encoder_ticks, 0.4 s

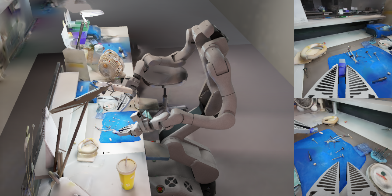R joints -66 -32 -18 -122 17 -63 24, 537 -54 50, 52 51 -69, 70 -71 -1, 20. L joints 91 26 -6 -123 -15 40 -22, 542 200 60, 77 -38 -51, -45 -89 -1, 21. Camera 516 1569 1246, -8 -82 -56, -99 10 0
1301,1680,1842,664,2246,1332,2324,20,3082,2349,1982,644,1873,2508,1795,21

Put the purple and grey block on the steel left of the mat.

1302,1704,1818,630,2236,1286,2293,22,3099,2356,1926,684,1858,2474,1769,15
